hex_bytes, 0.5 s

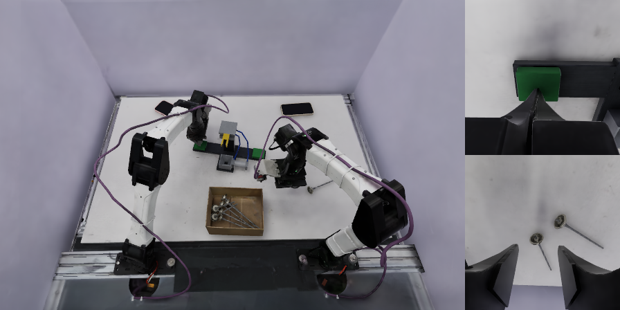R 205 801 403, -11 99 2, -15 -4 99, 49. L -142 884 623, 5 95 30, 99 0 -17, 0. Camera 926, 0 85 53, 100 0 0

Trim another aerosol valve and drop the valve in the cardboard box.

5A77BD8C585B7AC63C6E6800800800800800800FFF
